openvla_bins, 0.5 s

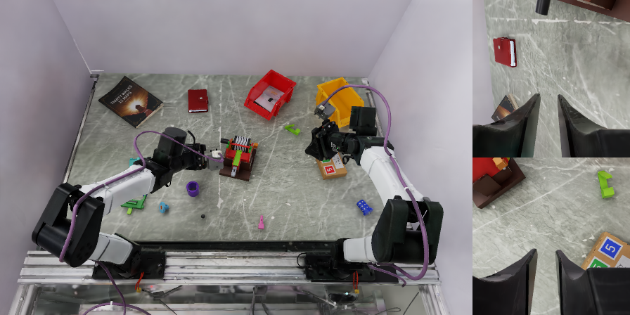R 232 -31 975, -61 -16 78, 72 -53 45, 24. L -139 -23 1004, 45 -24 86, 6 97 24, 22. Camera 953, 3 -52 -85

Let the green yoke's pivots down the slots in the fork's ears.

168 139 120 96 184 161 67 106 132 123 86 93 83 62
